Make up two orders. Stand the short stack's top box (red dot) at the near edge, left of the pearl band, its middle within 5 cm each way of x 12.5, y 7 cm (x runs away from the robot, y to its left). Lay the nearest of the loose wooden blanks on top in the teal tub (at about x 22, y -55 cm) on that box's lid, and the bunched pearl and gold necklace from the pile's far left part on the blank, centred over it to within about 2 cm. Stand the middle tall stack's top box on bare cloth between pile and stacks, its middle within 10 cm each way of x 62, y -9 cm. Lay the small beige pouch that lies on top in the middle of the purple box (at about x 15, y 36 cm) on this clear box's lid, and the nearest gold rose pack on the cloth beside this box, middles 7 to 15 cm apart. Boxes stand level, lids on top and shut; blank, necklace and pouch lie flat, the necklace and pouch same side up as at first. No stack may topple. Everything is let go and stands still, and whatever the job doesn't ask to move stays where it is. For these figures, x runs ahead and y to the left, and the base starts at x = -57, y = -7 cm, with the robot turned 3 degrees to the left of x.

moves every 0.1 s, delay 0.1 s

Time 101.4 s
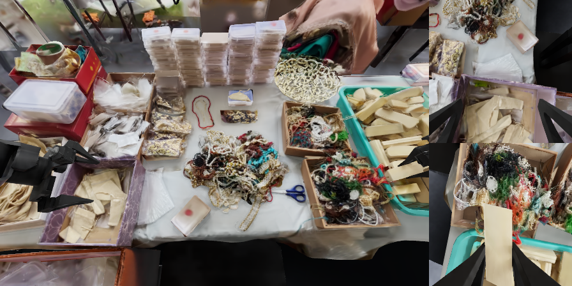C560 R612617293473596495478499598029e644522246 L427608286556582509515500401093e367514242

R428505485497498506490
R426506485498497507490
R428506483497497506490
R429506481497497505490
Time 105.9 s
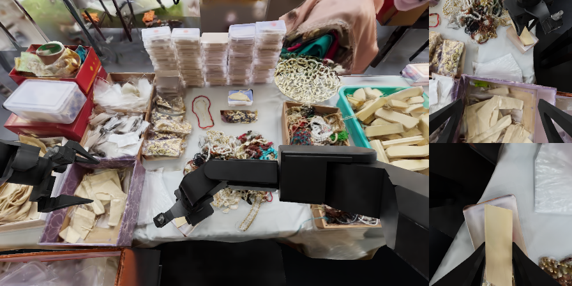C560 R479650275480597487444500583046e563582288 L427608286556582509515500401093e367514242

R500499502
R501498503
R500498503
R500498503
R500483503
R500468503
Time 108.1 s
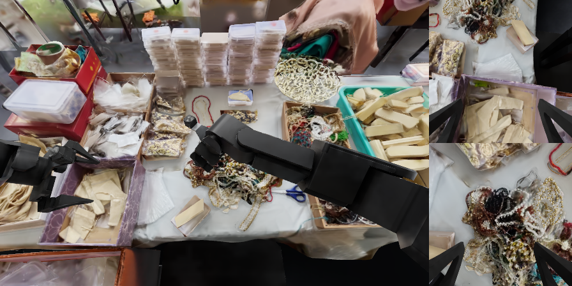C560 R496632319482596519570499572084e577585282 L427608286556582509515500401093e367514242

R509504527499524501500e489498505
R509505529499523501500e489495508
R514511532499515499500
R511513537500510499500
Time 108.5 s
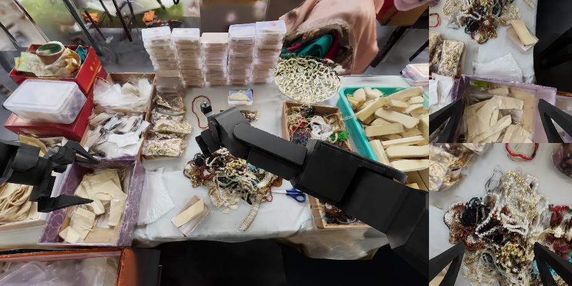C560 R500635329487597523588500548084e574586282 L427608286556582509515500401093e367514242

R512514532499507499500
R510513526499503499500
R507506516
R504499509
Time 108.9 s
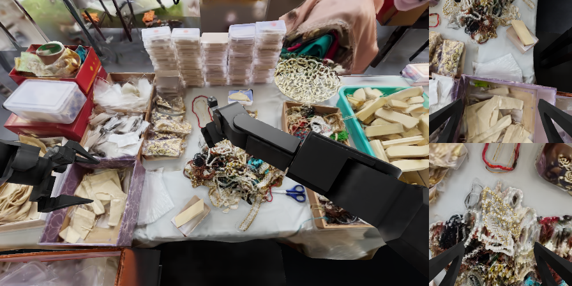C560 R504642337490597522590499543084e572585284 L427608286556582509515500401093e367514242

R499495506
R498495506
R499495506
R499495505
R499496504
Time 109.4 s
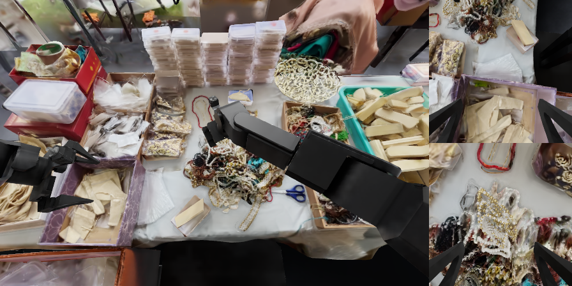C560 R504641338490597523590500543084e572584285 L427608286556582509515500401093e367514242

R499498502
hold
hold
hold
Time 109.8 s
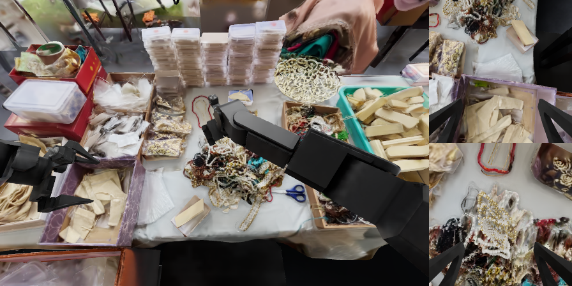C560 R504641339489597523590500543084e571584285 L427608286556582509515500401093e367514242

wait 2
R499509501500502500500
R498517502500503500500
R498517498
R500517495
R502518495
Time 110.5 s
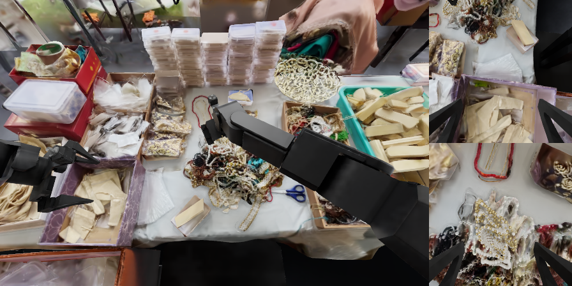C560 R503645342490596525591499541084e569584285 L427608286556582509515500401093e367514242

R502519492
R501518490
R499515489
R500514490
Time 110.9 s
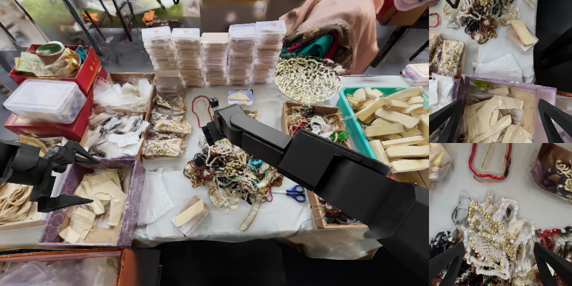C560 R503648342490596525591499541085e568585285 L427608286556582509515500401093e367514242

R500514491
R500515490
R500516489
R499513489
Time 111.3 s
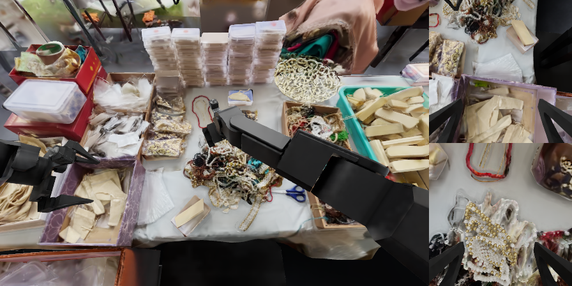C560 R503651342490596525591499541085e567585285 L427608286556582509515500401093e367514242

R500510490
R499507490
R499507491
R499507491
R499507490
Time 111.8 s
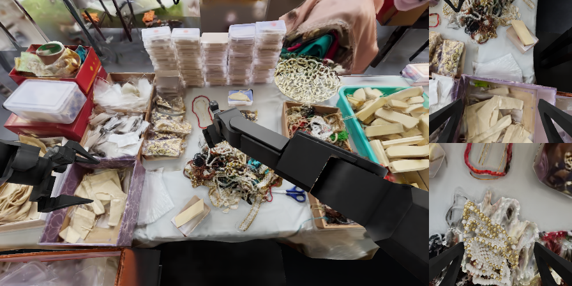C560 R503652342490596525591499541085e567586284 L427608286556582509515500401093e367514242

R499505492
R499502496
hold
hold
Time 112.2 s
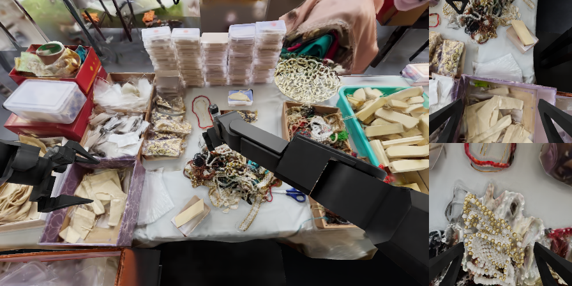C560 R503653340490597523591500541085e567586283 L427608286556582509515500401093e367514242

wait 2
R500499500500501500460
R500499500500501500460
R499499500500500500460
R500499500500500500460
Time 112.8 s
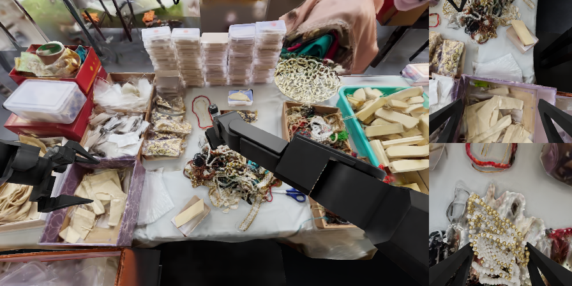C560 R503653340490597523591500540062e567586283 L427608286556582509515500401093e367514242

R501499500500500500460
R501500500500500500460
R501491500
R501483500
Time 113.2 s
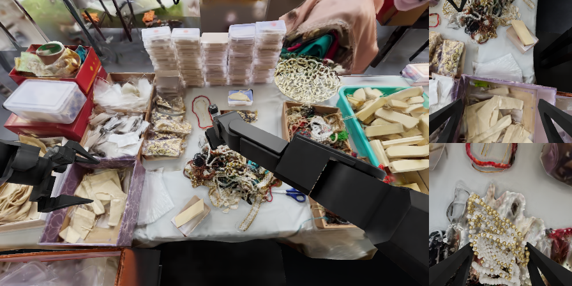C560 R503653339491597522592500540062e567586283 L427608286556582509515500401093e367514242

R500470501
R501461502
R504462505504499500490
R505464508505499500490
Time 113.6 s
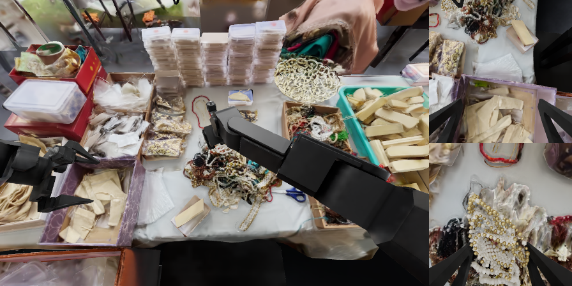C560 R502644336490598520592502540062e569586284 L427608286556582509515500401093e367514242

R503474509504499500490
R503485509504499500490
R506493508
R506494507
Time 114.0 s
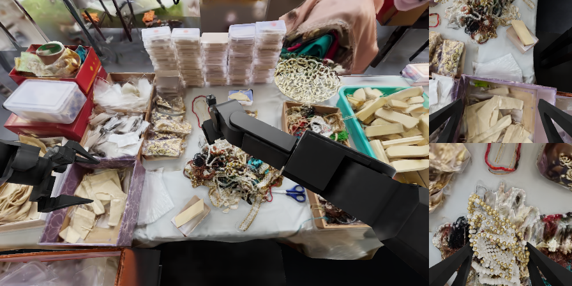C560 R501639336489597521592502540062e571585285 L427608286556582509515500401093e367514242

R506494507
R506494507
R505494506
R502495505
R500497502
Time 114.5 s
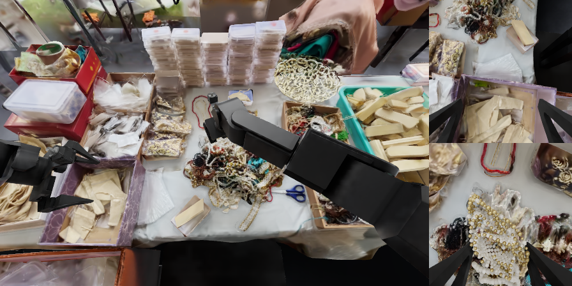C560 R502637338489597523592501540062e572584285 L427608286556582509515500401093e367514242

hold
hold
R497498492500493500490
R494498484500487500490
R492497476500481500490
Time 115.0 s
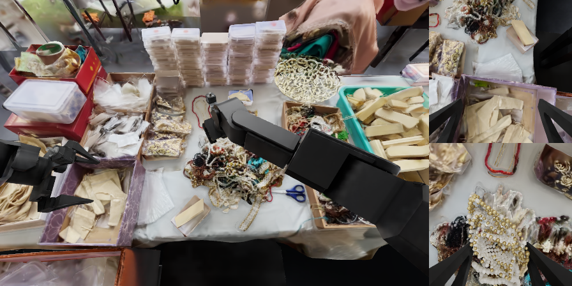C560 R501637335488597523587500549062e573584285 L427608286556582509515500401093e367514242

R491498471499477500490
R489498467499476501490
R489496468499476501490
R489495468499475500490e510488508
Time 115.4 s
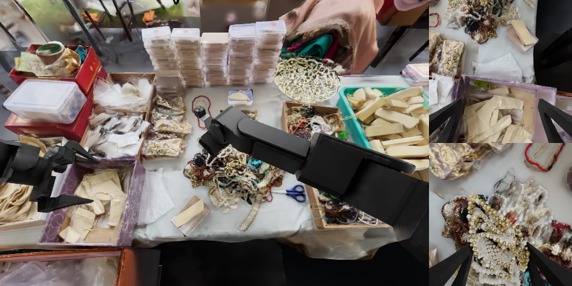C560 R497637323481597516565500576062e578582286 L427608286556582509515500401093e367514242

R488494470500475500490e507486511
R489494471500475500490
R489496468499475501490
R489497467499475500490
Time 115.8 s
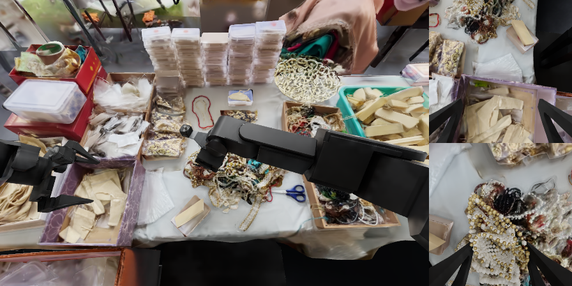C560 R492635310476597508532500595062e580578289 L427608286556582509515500401093e367514242

R490497469499475500490
R488496470500475501490
R487495469500476500490
R486495467499475500490
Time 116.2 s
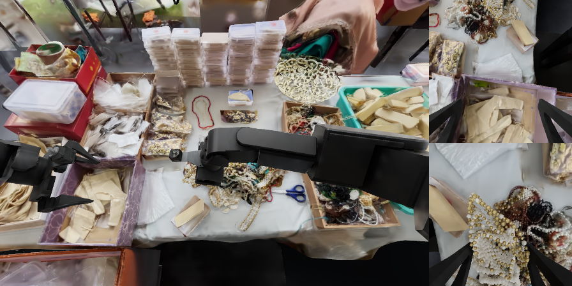C560 R489635297476597498491500600062e577574293 L427608286556582509515500401093e367514242

R482494467499474501490
R480493468499475502490
R481494468499477501490
R484500470500480501490
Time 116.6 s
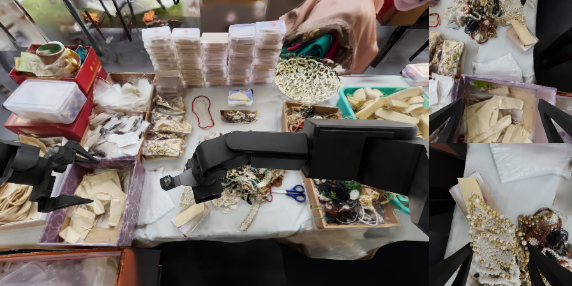C560 R485634286477597490461500592062e572572296 L427608286556582509515500401093e367514242

R484505471500481501490
R489514477499488500490
R491522485500496500490
R496525492
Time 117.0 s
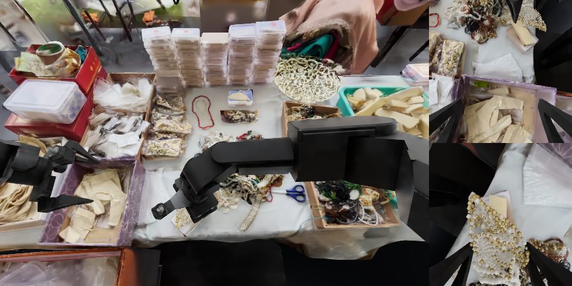C560 R481637279477597488444497583062e566572297 L427608286556582509515500401093e367514242

R498524487497501499490
R496519489
R496516492
R495510494
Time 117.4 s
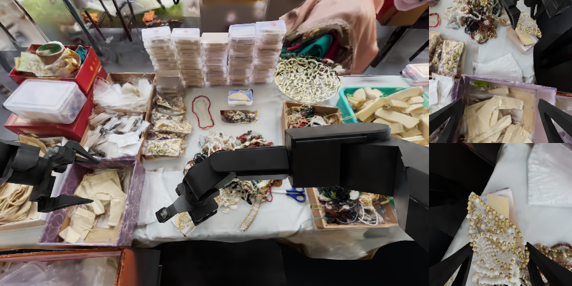C560 R482644278478597488445498584062e565574295 L427608286556582509515500401093e367514242

R496506492
R495504491
R495503491
R495503491
R495503491
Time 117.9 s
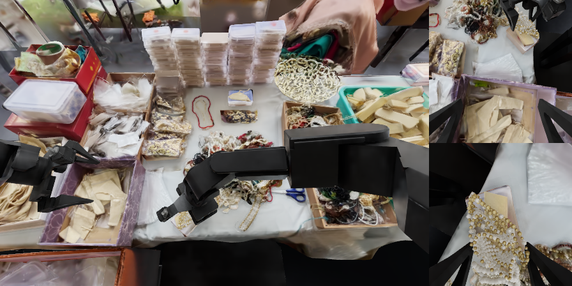C560 R481645277478597487445499584062e565575295 L427608286556582509515500401093e367514242

R496502493
R499501497
hold
hold
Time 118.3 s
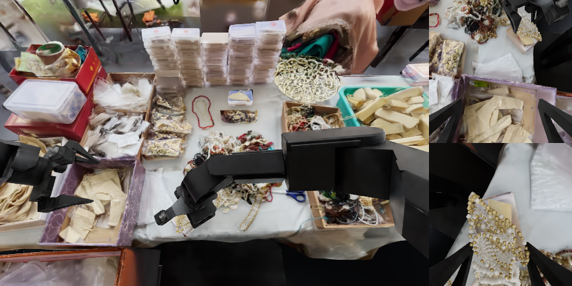C560 R480646276478597486445499584062e564576294 L427608286556582509515500401093e367514242

hold
R500500499500500499527
R500500500500500500527
R499500500499500500522
R501499500500500500505
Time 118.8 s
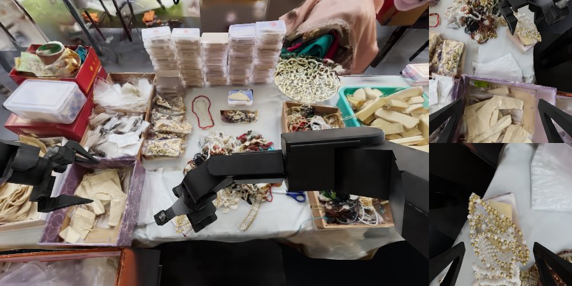C560 R480646276478597486445500583087e564576294 L427608286556582509515500401093e367514242

hold
R500498499
hold
R500484500
R500469500
R501453501500500502500
